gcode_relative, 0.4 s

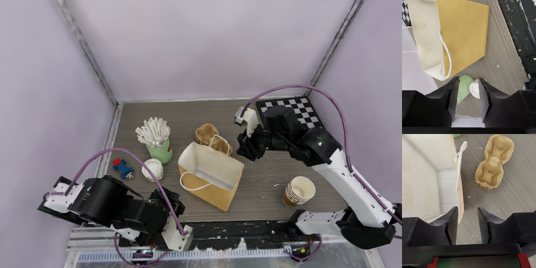R 215 -78 333, 44 64 -63, 83 -56 1, 33. L 39 138 335, 24 -61 -76, -72 42 -55, 32. Camera -138 49 940, 56 1 -83, -2 -100 -3

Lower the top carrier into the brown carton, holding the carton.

T1 G91 G1 X56.3 Y-6.6 Z-18.0 A-4.9 B3.9 C-5.7 S44.7
T2 G91 G1 X0.0 Y0.0 Z0.0 A0.0 B0.0 C0.0 S30.6
